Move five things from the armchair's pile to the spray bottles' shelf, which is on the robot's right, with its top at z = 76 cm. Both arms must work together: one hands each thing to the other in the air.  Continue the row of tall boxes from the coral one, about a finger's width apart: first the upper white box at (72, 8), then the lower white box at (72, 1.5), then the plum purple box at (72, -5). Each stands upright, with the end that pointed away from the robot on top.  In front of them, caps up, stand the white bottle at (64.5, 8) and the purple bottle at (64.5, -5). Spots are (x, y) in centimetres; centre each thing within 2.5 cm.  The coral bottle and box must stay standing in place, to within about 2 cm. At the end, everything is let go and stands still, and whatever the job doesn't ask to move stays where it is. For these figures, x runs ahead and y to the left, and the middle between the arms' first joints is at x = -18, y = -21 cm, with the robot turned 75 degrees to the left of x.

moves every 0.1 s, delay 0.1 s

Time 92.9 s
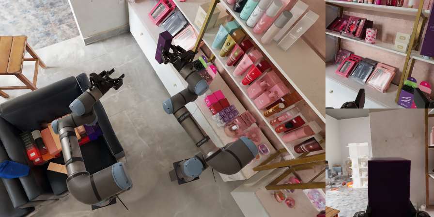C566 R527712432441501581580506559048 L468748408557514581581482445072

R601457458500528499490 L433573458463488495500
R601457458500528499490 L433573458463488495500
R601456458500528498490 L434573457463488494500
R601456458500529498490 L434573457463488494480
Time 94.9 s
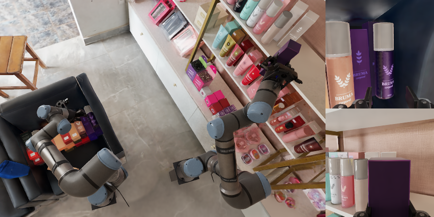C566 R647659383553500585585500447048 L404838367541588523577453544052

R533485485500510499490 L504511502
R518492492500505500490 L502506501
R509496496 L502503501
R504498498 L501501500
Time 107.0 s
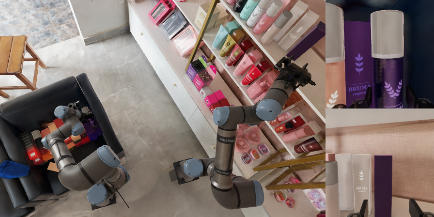C566 R664657380563500578578498437061 L410859370530594519579465550052

L502505500
L502505500
L502506500
L501506500
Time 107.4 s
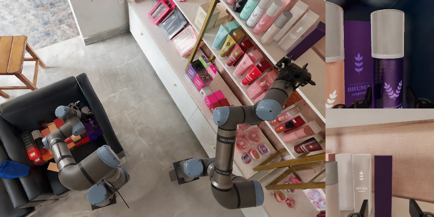C566 R664657380563500578578498437061 L411859371529594519579465551052

L501506500
L501506500
L501506500
L502506500
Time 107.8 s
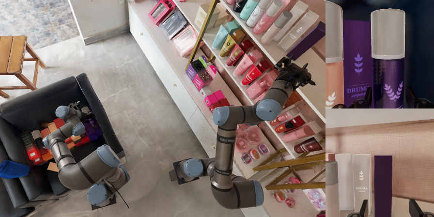C566 R664657380563500578578498437061 L411860371529594519578466551052

L502506500
L502506500
L501505500
L501505499
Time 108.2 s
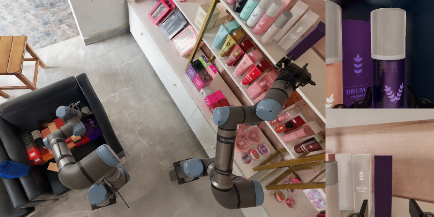C566 R664657380563500578578498437061 L411861371529594518578466551052

L501504499
L501503499
L501503499
L501502499500500500460
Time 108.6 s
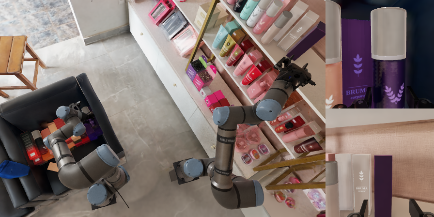C566 R664657380563500578578498437061 L411862371529594518578466552052

L501502499500500500460
L500502500500500500460
hold
L500501500500500500460
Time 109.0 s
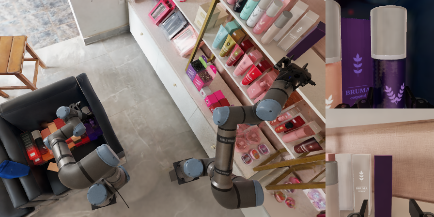C566 R664657380563500578578498437061 L411862371529594519578465551046

L500501500500500500460
L500500500500500500460
hold
L500499500
L500498499
L500498499
R489505503500497500500 L498486498
R478510506500494500500 L497474497
